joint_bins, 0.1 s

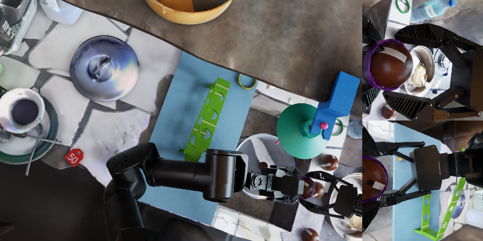R joints 10 -59 -13 -138 -26 36 73, 314 -169 432, 3 78 -62, 100 -1 3, 67. L joints -35 24 -54 -132 43 65 -5, 314 -171 384, 18 -84 -52, -98 -20 -2, 60. Camera 217 299 1380, 16 -7 -98, 33 -94 12

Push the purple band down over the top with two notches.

128 127 128 127 129 129 128 70 128 128 128 128 128 128 128 50
